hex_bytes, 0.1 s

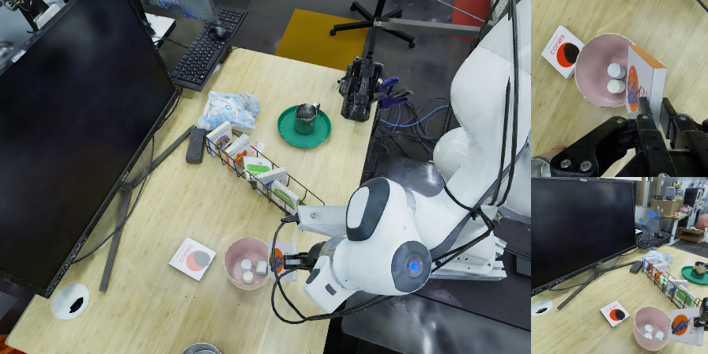R 65 774 256, -39 87 32, 92 36 16, 15. Camera 972, 0 85 52, 100 0 0

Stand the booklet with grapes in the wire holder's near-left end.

8B88197F77A37C3790FFD
